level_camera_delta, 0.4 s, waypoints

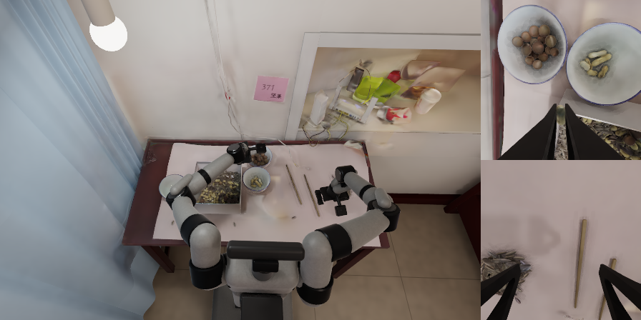R 395 1216 574, 1 100 0, -98 1 -18, 89. L 18 1144 758, 22 95 21, 13 19 -97, 9. Camera 1300, -1 83 55, 100 1 0

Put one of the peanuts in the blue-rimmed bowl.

R500500500 L397498543524537520498
